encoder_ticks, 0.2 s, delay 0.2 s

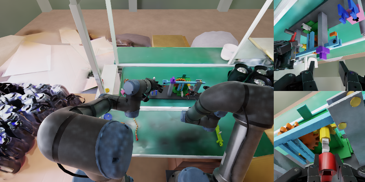R joints -102 -125 -127 44 114 18, 603 -389 111, 86 23 -45, -1 -88 -47, 27. L joints -102 -97 -125 2 64 -160, 530 -129 258, 59 -57 -57, 70 72 1, 42. Camera -85 -1 914, 65 2 -76, 3 -100 -1
885,622,600,2543,3348,2254,27,892,943,626,2076,2776,224,42

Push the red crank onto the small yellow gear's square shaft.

884,616,607,2545,3355,2266,0,892,943,626,2076,2776,224,42
